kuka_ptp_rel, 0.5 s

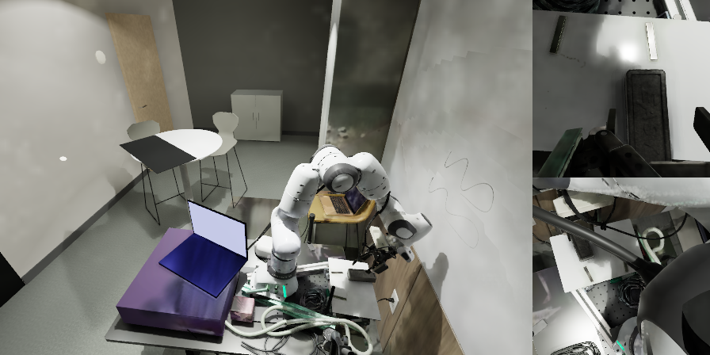R joints 10 15 0 -129 5 113 3, 378 89 141, -53 -1 -85, -6 100 3, 72. Camera 26 -770 1091, -11 85 -51, 99 13 0

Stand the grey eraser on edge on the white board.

PTP_REL {A1 0.13, A2 1.43, A3 0.06, A4 0.95, A5 0.20, A6 -0.40, A7 0.01}
GRIP(72.0)
